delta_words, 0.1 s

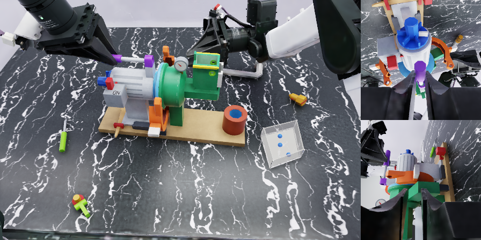R 19 375 542, -99 5 -11, 3 99 17, 22. L -144 298 433, 27 94 19, 14 -24 96, 14. Camera 483, -1 74 67, 100 2 0

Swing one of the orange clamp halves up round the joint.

R right 0 close 1 L right 8 away 1 tipaway 1 close 14
